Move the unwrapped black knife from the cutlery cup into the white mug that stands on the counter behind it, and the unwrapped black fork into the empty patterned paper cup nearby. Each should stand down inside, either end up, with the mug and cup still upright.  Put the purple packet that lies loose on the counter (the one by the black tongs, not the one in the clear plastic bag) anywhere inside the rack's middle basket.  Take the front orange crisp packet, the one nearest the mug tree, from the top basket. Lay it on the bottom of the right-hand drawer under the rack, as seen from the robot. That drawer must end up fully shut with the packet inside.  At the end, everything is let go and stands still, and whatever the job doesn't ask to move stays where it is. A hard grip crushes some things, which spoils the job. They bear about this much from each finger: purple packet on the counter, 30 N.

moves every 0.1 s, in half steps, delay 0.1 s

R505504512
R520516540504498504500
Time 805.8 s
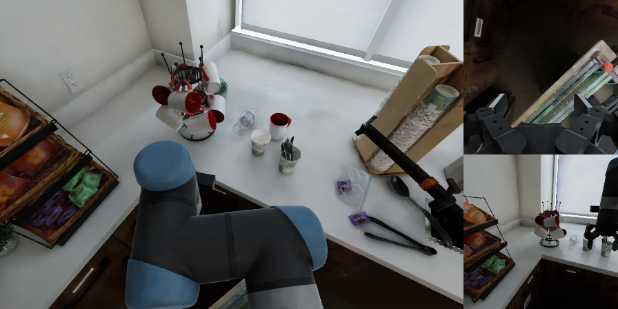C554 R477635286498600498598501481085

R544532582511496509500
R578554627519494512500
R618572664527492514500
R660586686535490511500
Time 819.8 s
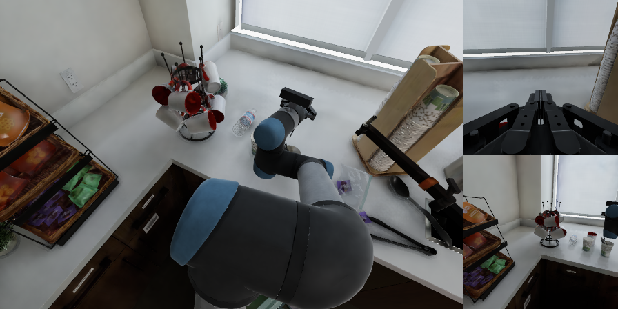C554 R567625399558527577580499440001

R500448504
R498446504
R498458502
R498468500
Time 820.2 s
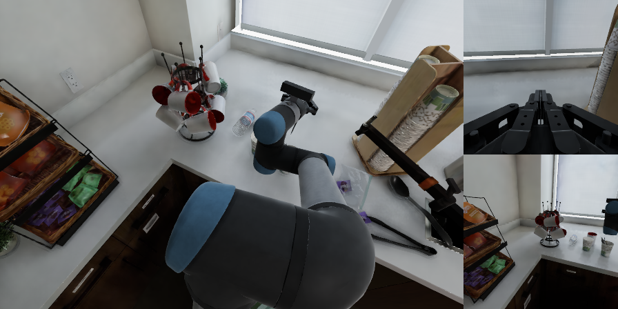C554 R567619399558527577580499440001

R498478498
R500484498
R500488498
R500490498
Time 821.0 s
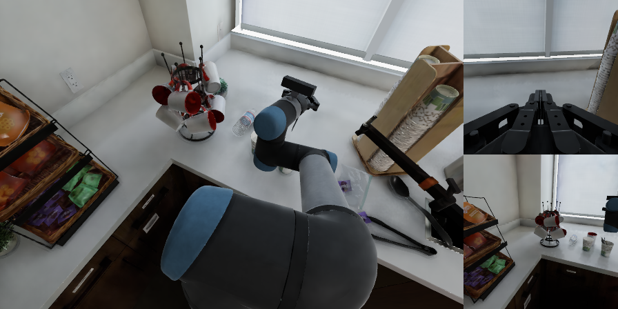C554 R567616399558526577580499440001

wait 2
R502504504
R507508513498504504499
R515516529497508510499
R525526548494514517499
R532536567492522521499
R540544581488528525499
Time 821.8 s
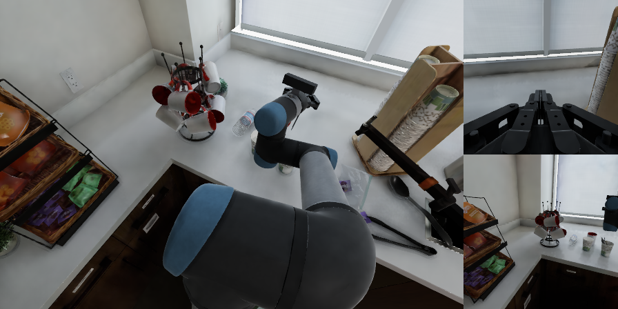C554 R569617403560530574577502437001

R545550592486534527499
R545556598487538529499
R545560600485544530499
R541562601484548528499
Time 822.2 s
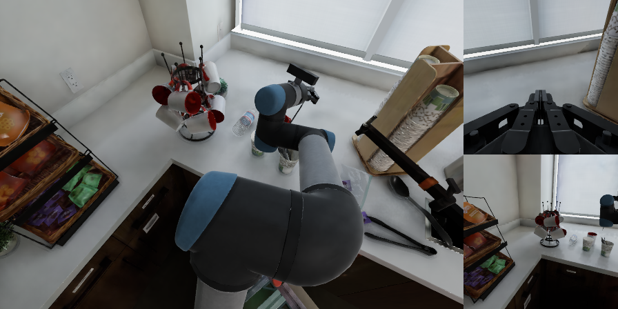C554 R574623414566541563567507426001

R539560595484550526499
R532558587484552520499
R527554578485554515499
R520550566485552511499
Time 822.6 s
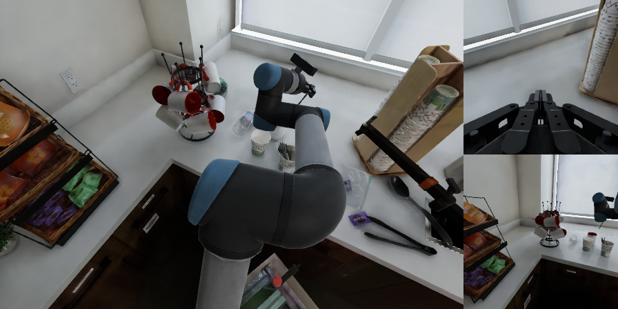C554 R579629425573551546549508413001

R513544557486552505499
R508538547488548501499
R504532538488544497499
R499526530489538495499
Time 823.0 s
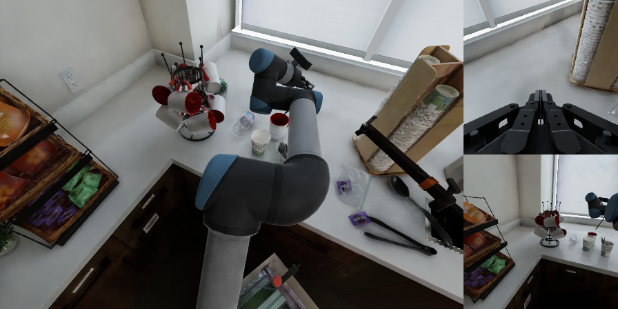C554 R581633431579555527530504405001

R496522522491534493499
R494518517493528493499
R493516511493522493499
R495514509495516494499
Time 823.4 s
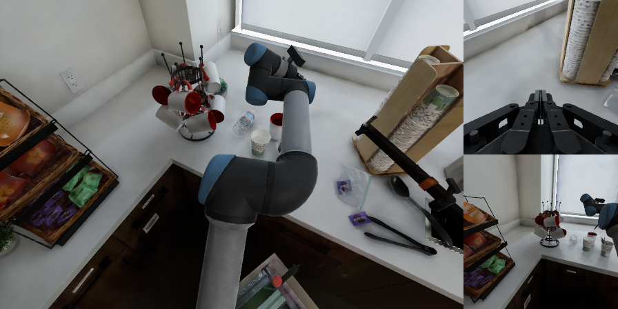C554 R581634434583553514516500401001

R497514506496510496499
R498512504498506498499
R498512502
R498512502
